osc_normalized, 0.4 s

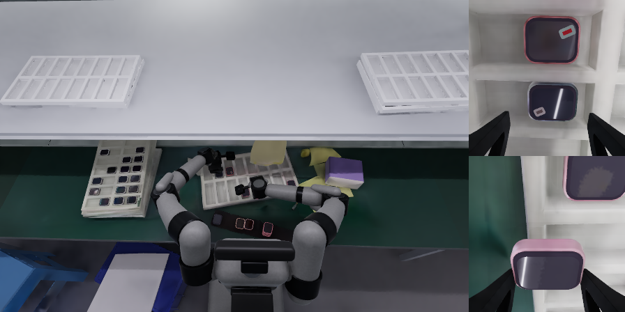R 381 -59 70, 3 -12 -99, 98 18 1, 49. L 523 152 68, 3 -19 -98, -98 -18 0, 59. Camera -109 26 1220, 52 3 -85, 2 -100 -3

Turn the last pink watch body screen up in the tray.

[0.143, -0.023, -0.053, -0.013, 0.008, 0.004, 0.84, 0.008, 0.027, -0.133, 0.006, 0.010, -0.002, -0.33]
